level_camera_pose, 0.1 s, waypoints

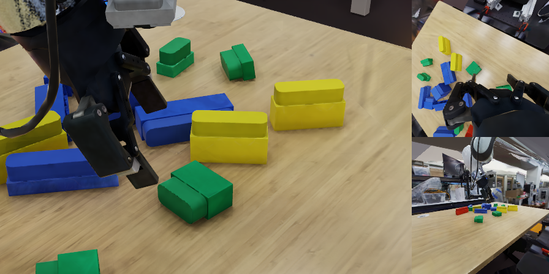R -47 320 484, 41 89 18, -4 22 -97, 88. Camera 464, 0 54 84, 100 0 0
R488580371541589518496522403088

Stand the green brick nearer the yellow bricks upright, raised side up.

R484586376551582525516520403088
